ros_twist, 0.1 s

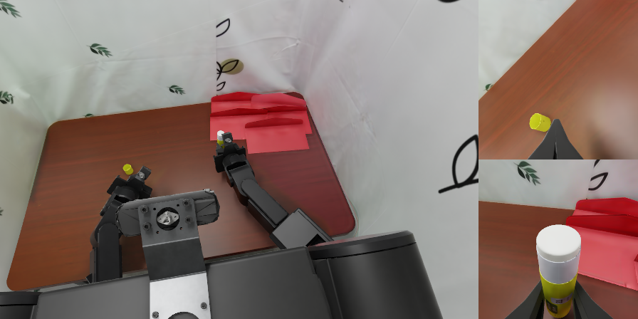R 530 -88 62, 94 20 -29, 21 -98 -1, 24. L 443 177 88, 89 -16 -43, -40 -73 -56, 0. Camera -17 -46 818, 53 -10 -84, -18 -98 0

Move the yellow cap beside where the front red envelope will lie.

right_twist: {linear: {x: -0.001, y: 0.003, z: -0.057}, angular: {x: 0.02, y: -0.03, z: 0.03}}
right_gripper: {position: 0.000}
left_twist: {linear: {x: -0.008, y: 0.050, z: -0.030}, angular: {x: -0.73, y: 0.68, z: 0.33}}
left_gripper: {position: 0.000}
